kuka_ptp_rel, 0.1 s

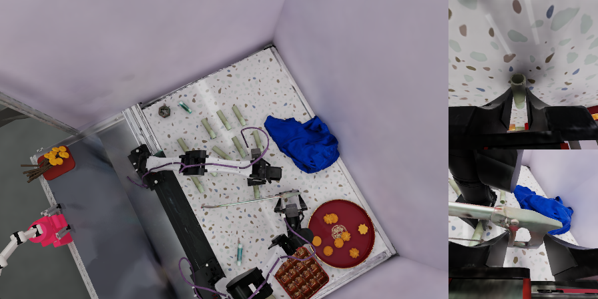R joints 3 109 58 36 -60 -31, 460 -145 143, 45 88 -14, 87 -40 29, 72. L joints -38 145 130 -73 -1 -102, 381 -28 19, 4 0 -100, 90 -43 3, 25. Camera 219 -13 1434, 9 13 -99, 84 -54 0

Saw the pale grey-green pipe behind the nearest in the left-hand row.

R: PTP_REL {A1 0.06, A2 0.29, A3 -0.20, A4 0.28, A5 0.12, A6 -0.15}
R: GRIP(30.4)
L: PTP_REL {A1 -0.02, A2 -0.03, A3 -0.16, A4 0.16, A5 -0.01, A6 -0.02}
L: GRIP(0.0)
